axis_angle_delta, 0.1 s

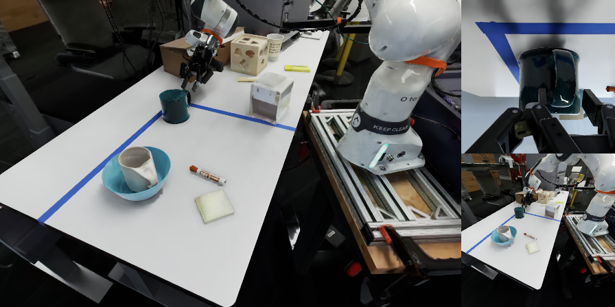R 528 -367 81, 38 74 -55, -89 45 -1, 44. Camera 404 509 535, -3 -73 -68, -100 4 1

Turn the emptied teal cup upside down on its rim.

position: -2.0 -2.7 4.7; rotation: -0.84 0.54 0.00 6.8; gripper: 4.8
